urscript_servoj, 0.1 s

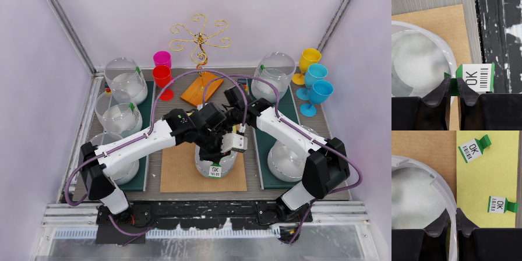R joints 33 89 72 -39 -32 -51, 280 -41 162, 10 70 -70, 99 0 14, 7. L joints -60 94 91 -57 24 31, 141 -52 209, -14 -60 -79, -99 16 6, 8. Camera -169 8 955, 49 2 -87, -1 -100 -2
servoj([0.5775, 1.5550, 1.2520, -0.6876, -0.5589, -0.8841]) # right
rq_move(234) # right
servoj([-1.0558, 1.6422, 1.5816, -0.9867, 0.4268, 0.5411]) # left
rq_move(233) # left

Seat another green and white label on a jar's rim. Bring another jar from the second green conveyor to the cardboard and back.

rq_move(255) # right
servoj([-1.0566, 1.6586, 1.5661, -0.9874, 0.4265, 0.5402]) # left
rq_move(255) # left
